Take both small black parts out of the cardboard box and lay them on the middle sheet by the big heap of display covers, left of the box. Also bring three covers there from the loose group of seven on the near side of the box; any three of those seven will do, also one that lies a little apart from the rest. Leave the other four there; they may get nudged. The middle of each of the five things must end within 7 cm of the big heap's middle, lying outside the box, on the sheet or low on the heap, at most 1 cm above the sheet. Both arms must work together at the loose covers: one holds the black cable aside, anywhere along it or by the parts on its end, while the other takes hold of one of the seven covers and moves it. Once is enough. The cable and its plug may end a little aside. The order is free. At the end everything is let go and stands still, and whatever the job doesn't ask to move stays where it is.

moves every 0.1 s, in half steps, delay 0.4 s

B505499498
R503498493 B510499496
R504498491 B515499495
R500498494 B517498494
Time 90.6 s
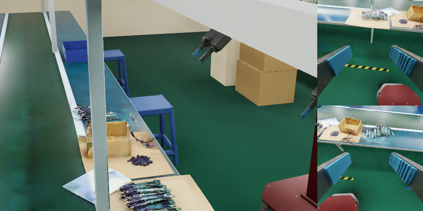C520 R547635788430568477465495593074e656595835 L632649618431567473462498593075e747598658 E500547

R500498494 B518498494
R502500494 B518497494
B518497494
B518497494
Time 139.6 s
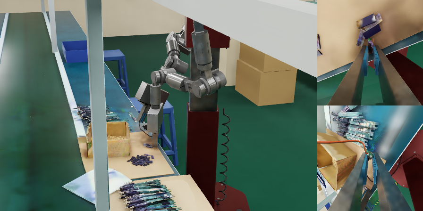C520 R478697736456587479571548551008e519617815 L497709695500600500517501599009e540627648 E500547

L500476502
L500474500
L500484500
L502496500
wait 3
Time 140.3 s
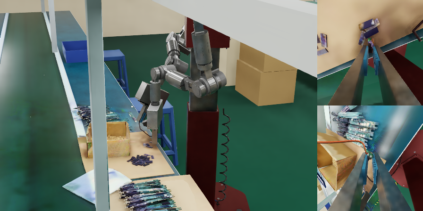C520 R478697736456587479571548551008e519617815 L496705695499600500516500599009e540627648 E500547

hold
L500502492500502500500e500502494
L501506474500512498500e503502476
L505510452500524498500e505504456
L506510432500532500500e509502438
L506510418500540500500e510498426
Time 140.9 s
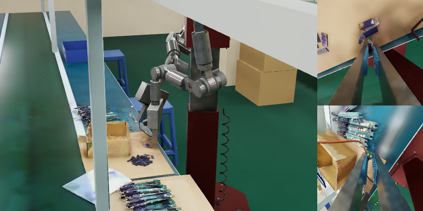C520 R478697736456587479571548551008e519617815 L496705694500600501519500598009e541628645 E500547

L506506410500544498500e508494418
L504498406500546500500e506488414
L502492410500546500500e506482416
L500488418498544500500e502480424
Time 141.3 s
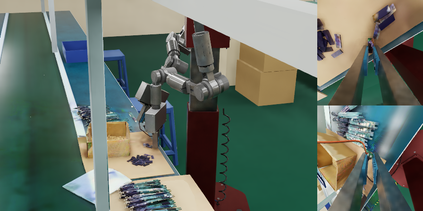C520 R478697736456587479571548551008e519617815 L498706682500600501541499591009e542627635 E500547

L498484434500538502500e502480436
L499486452500530502500e503482450
L501492472500516500500e501490472
L500498490e500496490
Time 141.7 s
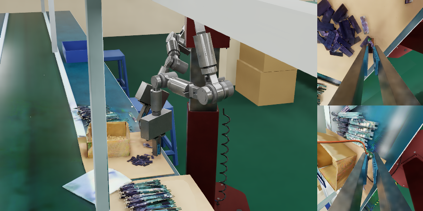C520 R478697736456587479571548551008e519617815 L498704663500600500570500571009e543624619 E500547

hold
hold
hold
hold
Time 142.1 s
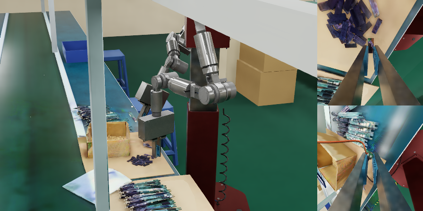C520 R478697736456587479571548551008e519617815 L498702656500600501580500561009e543622611 E500547

L500512498
L498522498
L498524498
L498524498
L500512498500500500506
L500504500500500500506
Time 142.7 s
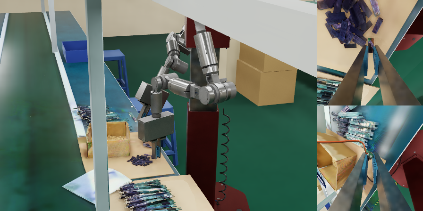C520 R478697736456587479571548551008e519617815 L498705656500600500580500561009e543622611 E500547

hold
hold
hold
hold
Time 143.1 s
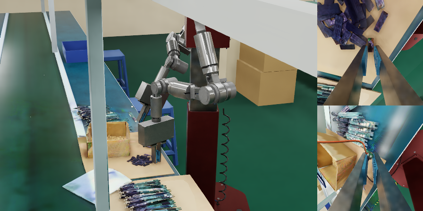C520 R478697736456587479571548551008e519617815 L498708656500600500580500561014e544622611 E500547

L500492500
L500482500
L500476498500500500508
L500474498500500500508
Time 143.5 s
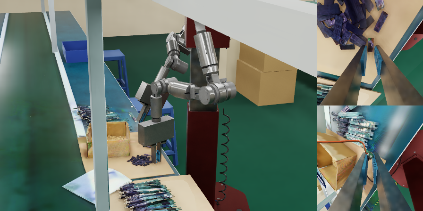C520 R478697736456587479571548551008e519617815 L498708656500600500580500561014e543622611 E500547

L500474500
L500474500
L500480500
L500480498
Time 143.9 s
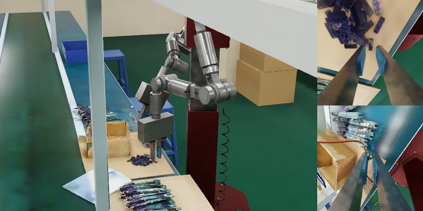C520 R478697736456587479571548551008e519617815 L497703656500600501579500561022e543621611 E500547

L500474498
L500474500
L500474500
L500480500
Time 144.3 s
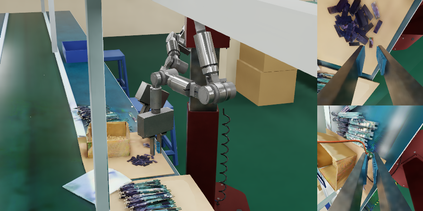C520 R478697736456587479571548551008e519617815 L497698656500600501579500561022e543621610 E500547

L500492500
hold
hold
hold
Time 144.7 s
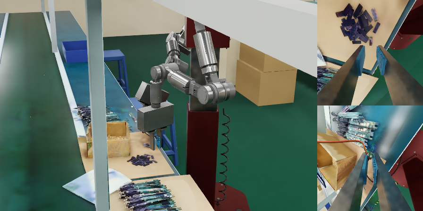C520 R478697736456587479571548551008e519617815 L497692656500600501579500561022e542621610 E500547

L496500500498502500500e498502504
L482502502498508502500e492506512
L464502507498514504500e485508522
L450500509498518504500e475510533
L436496513496522504500e465512543
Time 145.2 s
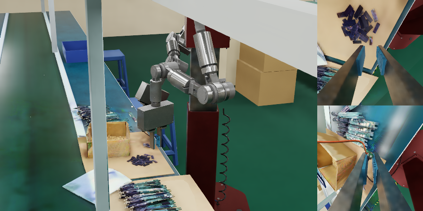C520 R478697736456587479571548551008e519617815 L497692656500600500580500559022e541621611 E500547

L430492520496526502500e457512553
L427488528498530502500e453508559
L427484532498532502500e451504561
L429480536500534500500e447500565
